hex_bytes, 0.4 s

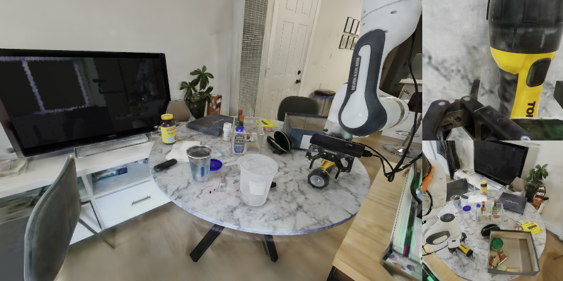R 449 407 548, -1 100 -1, -71 0 71, 86. Camera 430, 0 43 90, 100 0 0

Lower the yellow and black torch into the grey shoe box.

7FE7FB80A8037F57FCB99
